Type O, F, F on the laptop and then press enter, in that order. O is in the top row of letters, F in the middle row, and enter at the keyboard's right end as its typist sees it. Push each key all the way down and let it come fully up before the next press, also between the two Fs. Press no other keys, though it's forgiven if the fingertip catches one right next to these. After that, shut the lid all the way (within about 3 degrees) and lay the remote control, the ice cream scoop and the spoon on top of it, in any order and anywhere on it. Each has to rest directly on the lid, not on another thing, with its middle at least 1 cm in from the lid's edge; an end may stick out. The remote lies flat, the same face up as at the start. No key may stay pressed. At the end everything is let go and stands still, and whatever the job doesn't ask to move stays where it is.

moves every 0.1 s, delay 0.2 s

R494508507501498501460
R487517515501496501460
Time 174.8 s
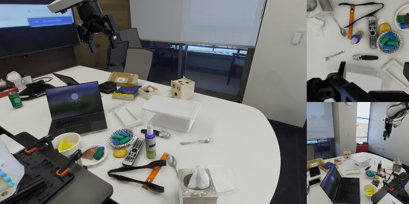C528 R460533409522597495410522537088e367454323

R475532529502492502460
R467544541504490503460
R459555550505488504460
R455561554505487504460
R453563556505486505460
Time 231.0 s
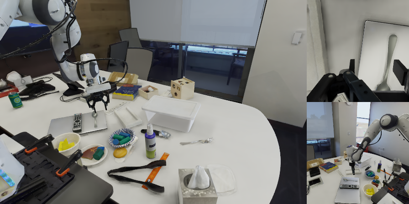C528 R424639485510599489414503449062e409493409

R587497464508467500500
R585496466508467500500
R584495468508467500500
R577496473507468501500
R571497477507470501500
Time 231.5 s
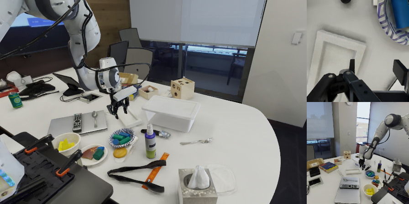C528 R459640470511599503438510422062e427490395

R560500484507474502500
R552503491507477502500
R540506499506482501500
R531507503505485501500
R519507508503490501500
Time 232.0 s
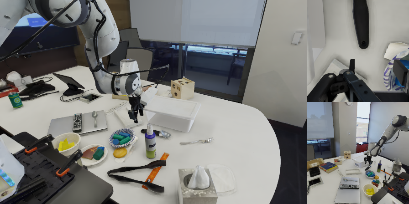C528 R481637459507599512461514409062e440492381

R510507510502493501500
R506506510501495500500
R504505509500496500500
R505505508500496500500
R505504507500497500500
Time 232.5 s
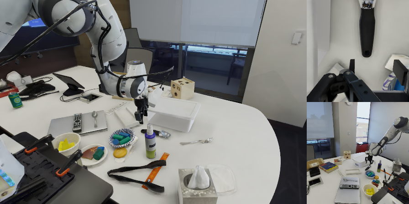C528 R486638459505598516468517407062e445495376

R505505505
R504504502
R503503500
hold
hold
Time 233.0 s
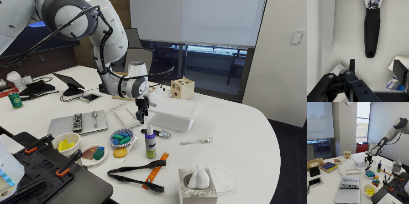C528 R488639461505598517470518406062e446497376

R499499499
R498498499
R498498499
R499498499
R499499498
R499499498
R499499498
R499499498
R504510500499500500494
R508522502499501500494
R510538504500501499495
R512551506
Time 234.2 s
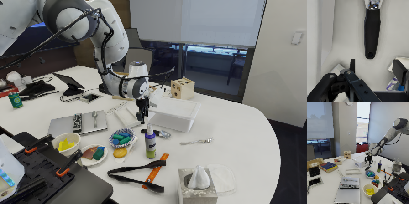C528 R488640461504599516471517406058e447499376

R510555507
R508553510
R508544511
R508535511502501498500
R509524511502501498500
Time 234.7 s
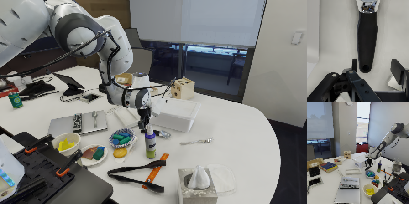C528 R489654459503599514470515406056e449508379

R508517511502500497500
R508511509502500497500
R507508508502500497500
R506506507502500497500
R506506506502500498500
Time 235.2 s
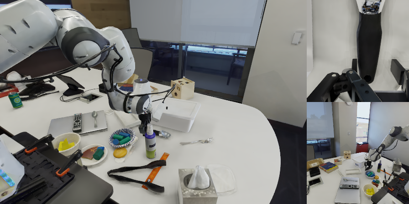C528 R489661460503599514470515406056e450515381

R505506506502500498500
R505506506502500498500
R504506505
R502504504
R501502503
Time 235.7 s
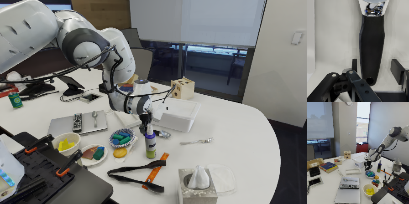C528 R490662461504599516470516406056e450516382

hold
hold
hold
hold
hold
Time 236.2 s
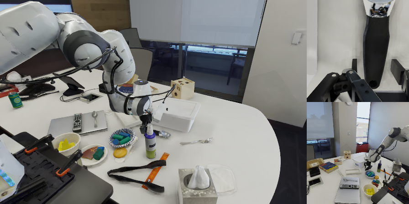C528 R491663462505599516470517406056e450517383

hold
R499499499500501500460
R499499499500501500460
R499499499500501500460
R499500498500500500460
R498499498500500500469
R498498498500500500471
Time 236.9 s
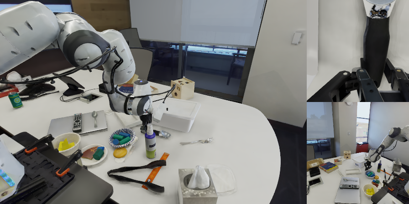C528 R491662462505598516470517406031e450517383

R498498498500500500471
R498498498500500500471
R498498498
R498498498
R498498498
R498498498
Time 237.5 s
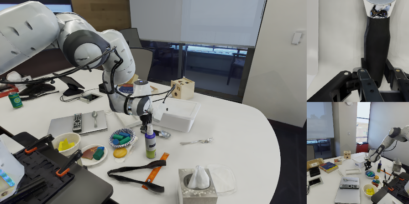C528 R491662462506598517470518406030e450517383

R498488498
R499478498
R498459500
R496441501500501500490
R485434502499503501490
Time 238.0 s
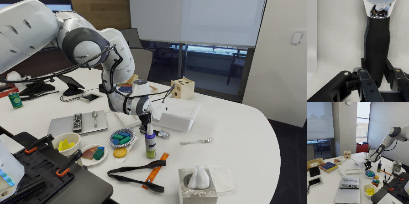C528 R490661462505598517470518406030e449514382

R473434501499505501490
R454446502498509502490
R439458503498511502490
R423473507498514502490
R415482511499515501490
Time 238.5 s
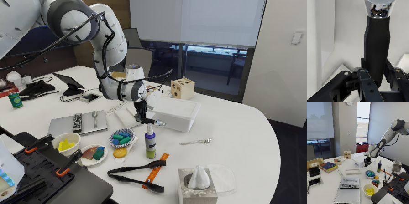C528 R481641465507598517463518409030e442497383

R413488512499516500490
R414490513499517499490
R416490514500517498490
R418489515500517498490
R419490515500517498490
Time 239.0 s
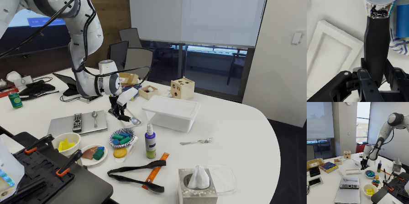C528 R446639470508599514445516418030e423487395

R419490516500517499490
R419491517501517499490
R419493517501517499490
R419494518501517499490
R418495518500517499490
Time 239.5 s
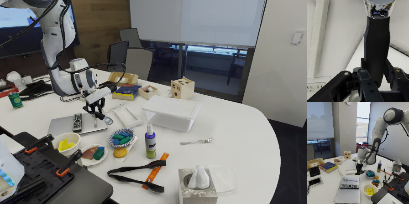C528 R415638474511599512430516430030e401482405

R419496517499517499490
R420496517498517498490
R424496519498517497490
R427497521498516497490
R433501521498515497490
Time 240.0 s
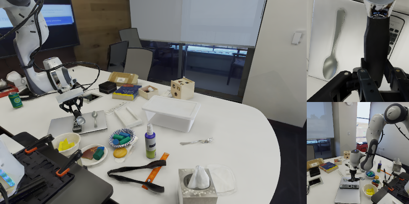C528 R381637479512599510416516448030e380481408

R439507520498513498490
R450520518498511498490
R458533517498509499490
R472544514498506499490
R482552513497504499490
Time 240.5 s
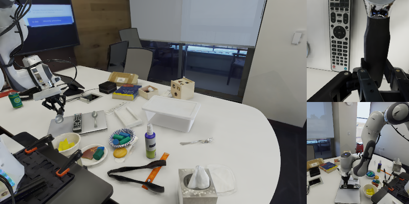C528 R356636483515599508409517463030e366484408

R491550512498502498490
R495546512
R496536512
R495528512
R495519511
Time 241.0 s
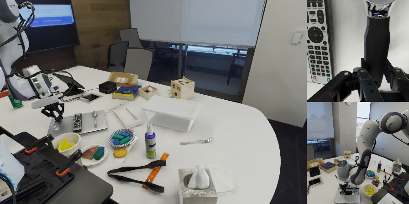C528 R351652484516598505407517468030e360495414

R495512511
R494508510
R494506509
R495506508
R495506507
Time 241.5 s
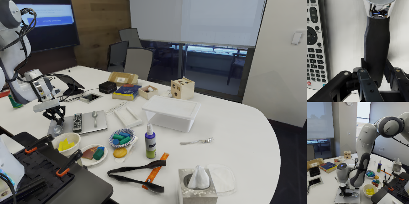C528 R351655485517598506407518468030e360499416

R496506506
R497505503
R499504501
hold
hold
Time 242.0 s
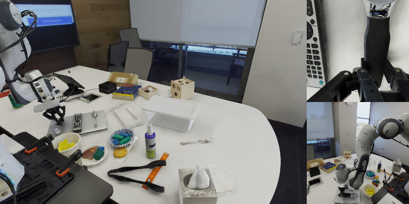C528 R349656487516598507407518468030e359501417

R501498499
R501498499
R501498498
R501498498
R500498498
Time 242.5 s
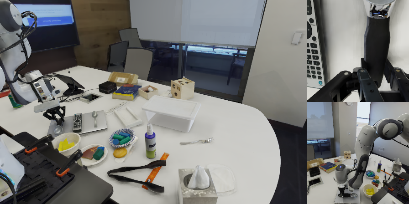C528 R350657487517598506407518467030e359502417

R500498499
R500498499
R500498499
R500498499499501501534
R500498499499501501534
R500497499500500501534
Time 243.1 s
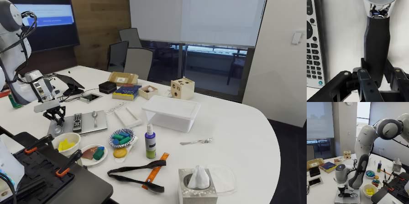C528 R350657487517598506407518467030e359501417

R499498499500500501525
R499492498500500501515
R500486497500500501505
R501471497
R501457496
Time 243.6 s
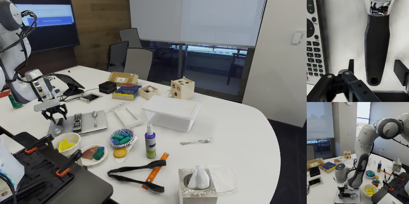C528 R349655487517598506407518467064e359500416

R501445495
R501439493
R501443491
R501450490
R502463490
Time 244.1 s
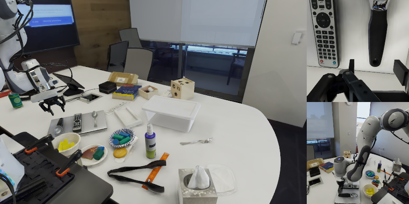C528 R349640489517598506407518467063e362490412

R502473491
R501486492
R501495494
R500500495
R500502496
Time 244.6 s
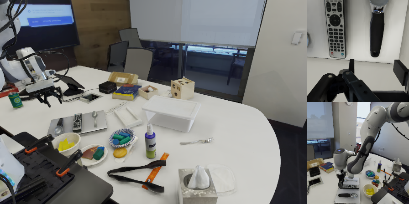C528 R350626488517598506407518467063e364480405

R500502498
R500502498
hold
hold
hold
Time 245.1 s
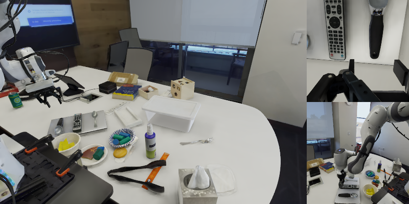C528 R350626486517598505407517467063e364479405

hold
hold
hold
hold
hold
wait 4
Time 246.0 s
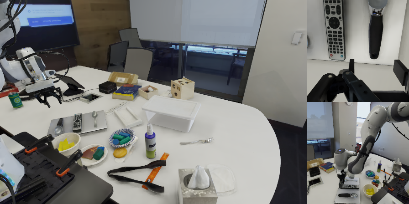C528 R350626486516599506407517467063e365479405

hold
hold
hold
hold
hold
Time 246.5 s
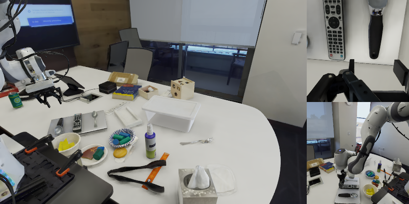C528 R350627486516599506407517467063e365479405

hold
hold
hold
hold
hold
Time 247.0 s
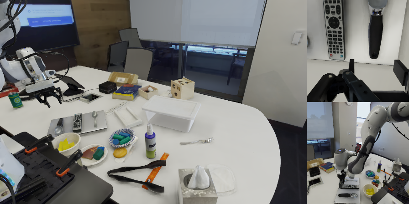C528 R350627486516599506407517467063e365479405

done
